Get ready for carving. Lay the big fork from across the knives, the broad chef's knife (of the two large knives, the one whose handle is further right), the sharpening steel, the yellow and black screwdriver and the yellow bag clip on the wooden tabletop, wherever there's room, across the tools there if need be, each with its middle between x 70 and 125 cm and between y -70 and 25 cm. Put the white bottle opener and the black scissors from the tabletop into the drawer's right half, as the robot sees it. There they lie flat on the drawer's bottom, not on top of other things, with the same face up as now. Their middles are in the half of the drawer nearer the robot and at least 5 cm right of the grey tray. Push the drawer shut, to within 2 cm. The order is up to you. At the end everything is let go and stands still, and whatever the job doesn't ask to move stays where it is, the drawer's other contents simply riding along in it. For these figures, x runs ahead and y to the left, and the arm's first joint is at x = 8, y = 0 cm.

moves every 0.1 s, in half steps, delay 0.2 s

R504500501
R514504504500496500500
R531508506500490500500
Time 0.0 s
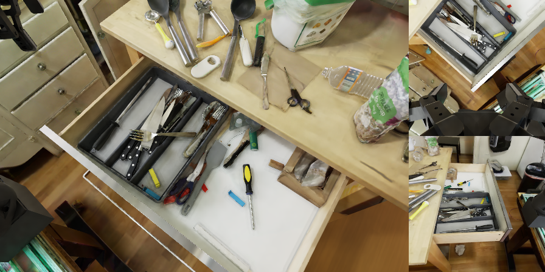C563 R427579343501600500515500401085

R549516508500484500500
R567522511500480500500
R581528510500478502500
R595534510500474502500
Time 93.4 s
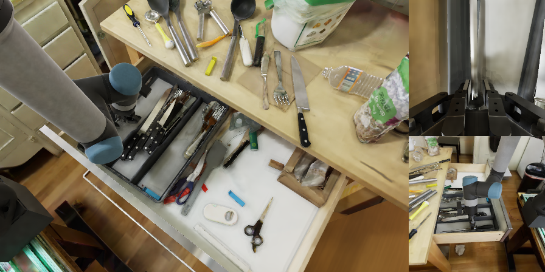C563 R427693368467593518581538455019

R498508504
R499504504
R499502504
hold
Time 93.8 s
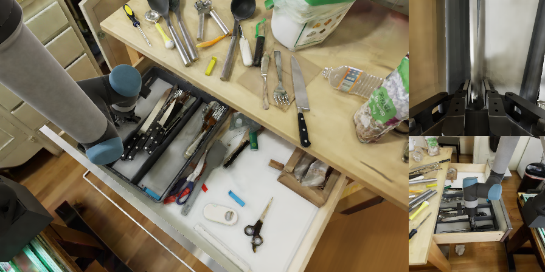C563 R427695368467593518581538455019

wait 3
R502498500
hold
R502498500500500500481
R502498500500500500481
R502498500500500500482
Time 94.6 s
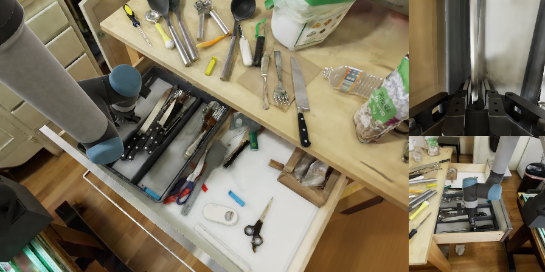C563 R427695368466592518581538455019

R502498500500500500491
R502498500500500500491
R502500500500500498491
hold
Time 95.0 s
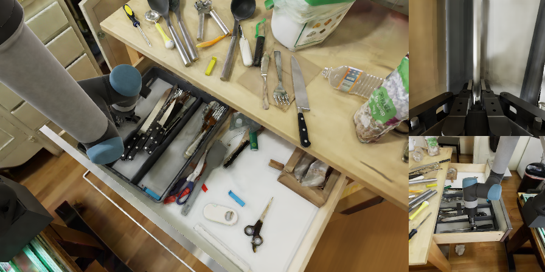C563 R427695368466592518581538455009

hold
hold
hold
R502490496
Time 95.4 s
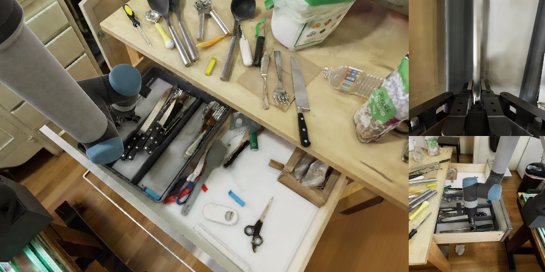C563 R427694369467593518581538455009

R507478495
R511470493
R511468493
R511470493
R507480495
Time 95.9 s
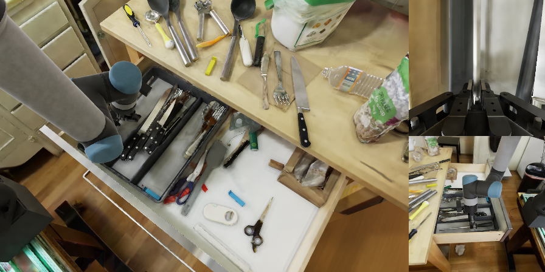C563 R428691368467593518581538455009

R502492496
hold
hold
R513490490496498498491
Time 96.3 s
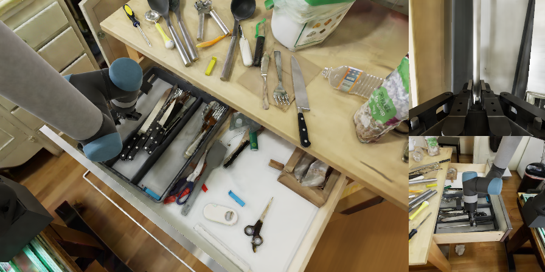C563 R429688367467593518581538455009

R553462466489496491491
R602422428480492481491
R637380388473490474491
R643346357467486474491
R627324339463486475491
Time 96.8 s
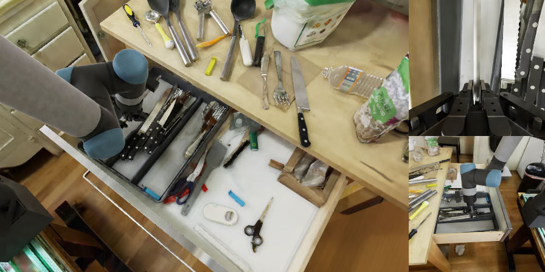C563 R441679359473596509585528455009

R599322339462488479491
R566346363468492484491
R536398410479494491491
R515452460491496495491
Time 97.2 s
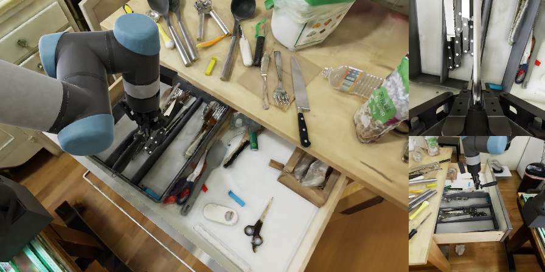C563 R462648330488598485591505459009

R505488491
hold
hold
hold
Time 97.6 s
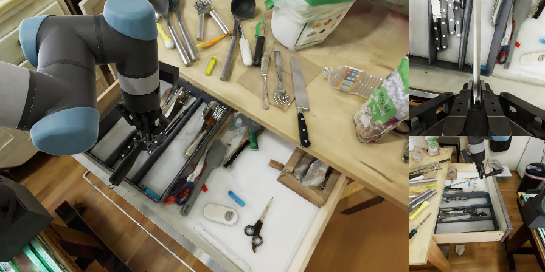C563 R465639322491597478592499461009

R508498501
R523494507502500500491
R547490514502498500491
R572486521504496501491
R595484526504494501491
R613482532506492501491
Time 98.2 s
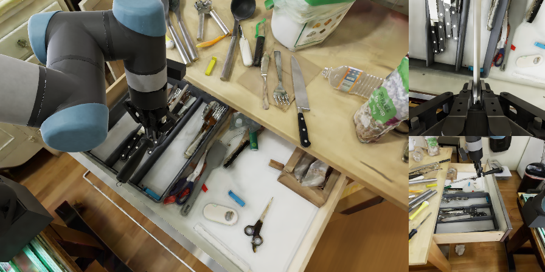C563 R471637323492597479592500461009

R628482538506490501491
R642484542508490501491
R652486543508490501491
R657490546508488501491
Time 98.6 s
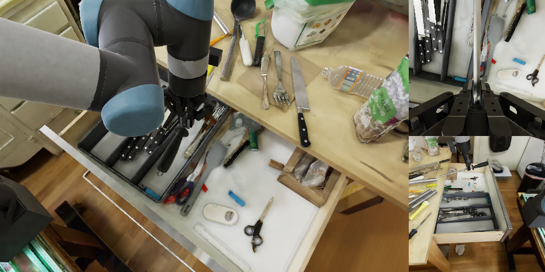C563 R492633330493598482594501466009

R659494546508488501491
R659500546508488499491
R656504544510488499491
R650510543510486499491
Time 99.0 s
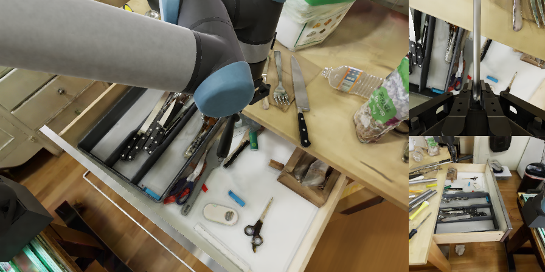C563 R521630338495599487596502473009

R642514540508486501491
R630520539508486499491
R619524535508488499491
R605528531508488499491
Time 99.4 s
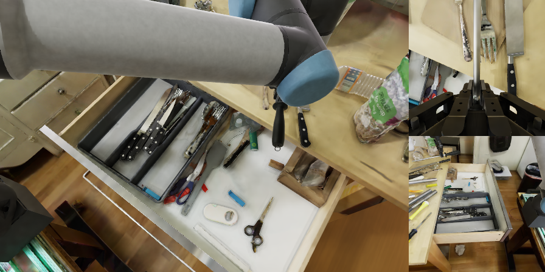C563 R549631346497600492598502482009

R593530528506490499491
R578530524506490499491
R566530520506490499491
R553528515506492501491
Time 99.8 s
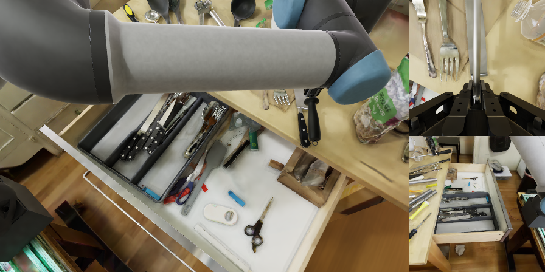C563 R568634352499600496599501490009

R541526511504494501491
R527522507
R515516506502496500491
R506512503
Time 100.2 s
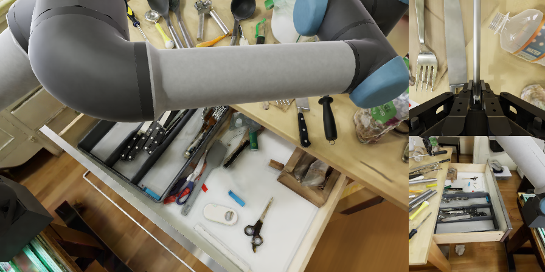C563 R578638354500600499600500494009

R500508502
R500508500
R500508500
R500508500
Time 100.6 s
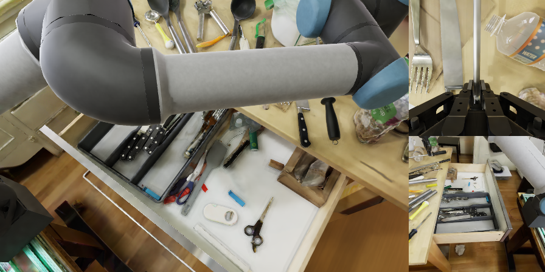C563 R579638355500600500600500496009

R500504500
hold
hold
hold
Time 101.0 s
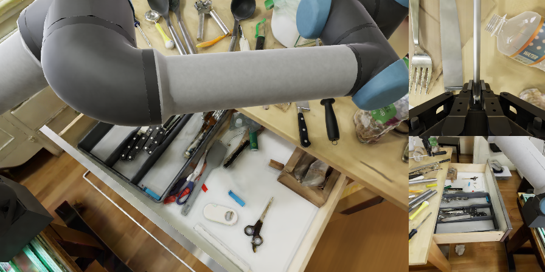C563 R579639355500600500600500496009

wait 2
R500512500
R500524500
R500534500
R498534500
R498532500
R498520500
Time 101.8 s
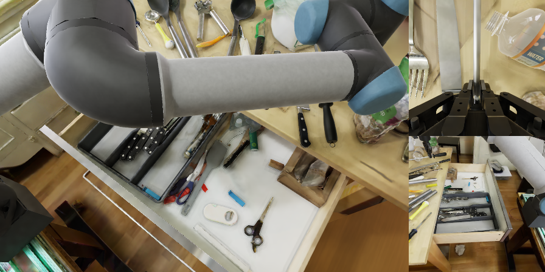C563 R579643355500600500600500496009

R500512500
R498508500
R498506500500500500514
R500504500500500500510
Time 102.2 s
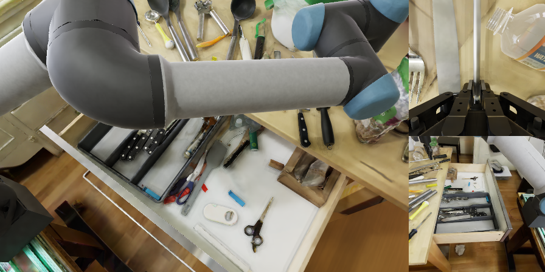C563 R579646355500600500600500496009

R500498500500500500510
hold
hold
hold
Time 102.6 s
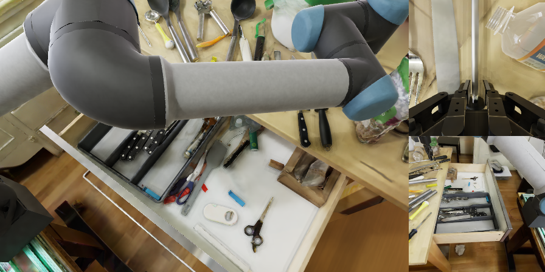C563 R579647355499600500600501496019

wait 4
R500486500
R500476500
R502466500
R502464500
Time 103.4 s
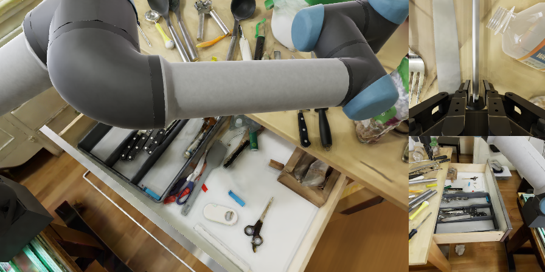C563 R579646355499600500600501496019

R502470500
R500472500500500500481
R502468500500500500481
R502470500500500498482
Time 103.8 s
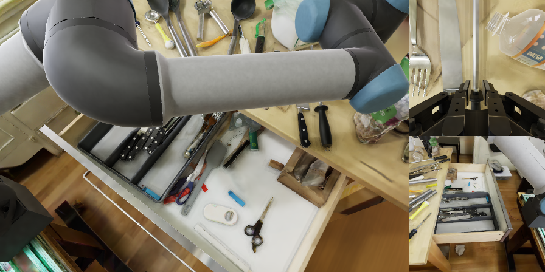C563 R579641355499600500600501496018

R502482500
R500492500
hold
hold
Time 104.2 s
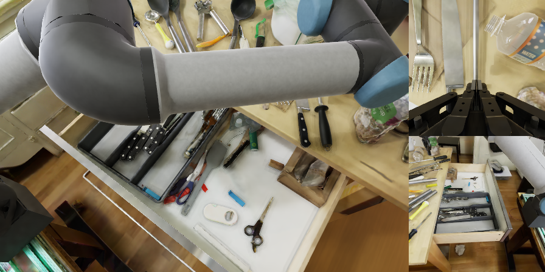C563 R579637355500600500600500496001

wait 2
R501500492
R502500472500502502499
R502502440500506502499
R498502407500512502499
R489504378500516502499
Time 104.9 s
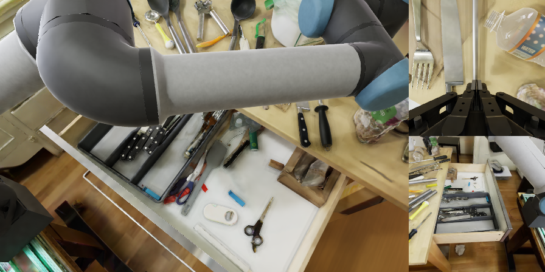C563 R579637352499600500600501495001

R480504354499518504499
R466508334499520504499
R450510322499522504499
R431512316502524502499
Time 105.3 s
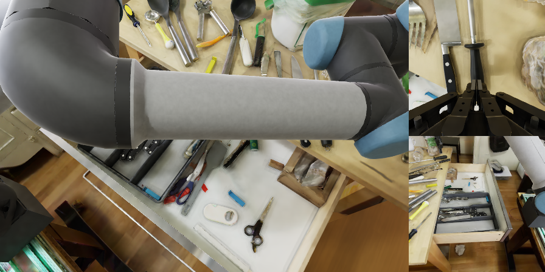C563 R577638329497600500599503485001

R411514313501524504499
R392516319501526504499
R372518329501526504499
R359520343502526502499
